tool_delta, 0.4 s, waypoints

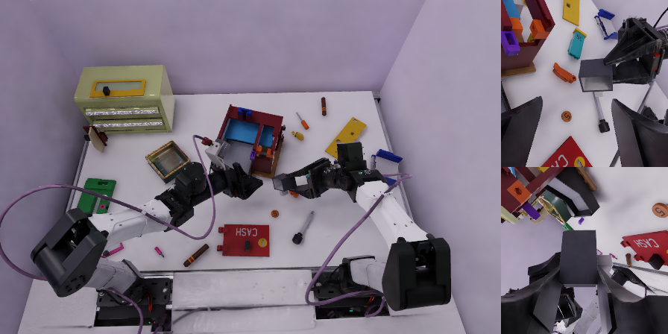R 133 804 429, -64 66 39, 26 66 -71, 37. L 8 776 425, 79 19 59, 57 -57 -58, 77. Camera 958, 1 86 51, 100 -1 0

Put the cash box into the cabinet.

R482458509514491487463 L505504504500501497501
